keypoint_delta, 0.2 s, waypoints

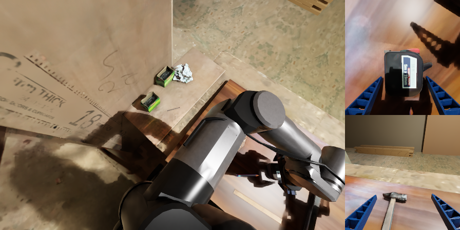R 667 558 -105, 40 30 87, 91 0 -42, 101. L 440 665 -42, 23 97 -3, 0 -3 -100, 84. Camera 726, 0 96 29, 100 0 0

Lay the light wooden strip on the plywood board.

L498492500499500496499501505
